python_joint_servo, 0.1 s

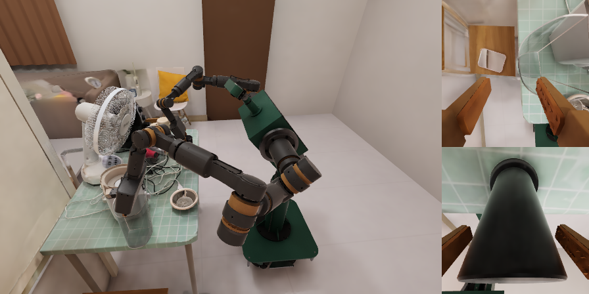R joints 46 86 153 61 129 -88 -134, 573 -202 92, -43 -1 -90, 2 -100 0, 71. L joints -82 49 28 -87 -109 78 -37, 724 438 248, 35 -2 -94, -6 -100 0, 37. Base. Head 8 52. Camera 458 930 808, -7 -82 -56, -100 8 0
right.servo_j([0.811, 1.493, 2.664, 1.059, 2.247, -1.528, -2.336])
right.gripper.move(0.071)
left.servo_j([-1.439, 0.858, 0.488, -1.512, -1.895, 1.358, -0.639])
left.gripper.move(0.037)
base.move(0.000, 0.000, 0.000)
head.move(0.139, 0.909)

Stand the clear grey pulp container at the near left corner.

right.servo_j([0.811, 1.494, 2.664, 1.059, 2.243, -1.528, -2.336])
right.gripper.move(0.072)
left.gripper.move(0.036)
head.move(0.139, 0.907)
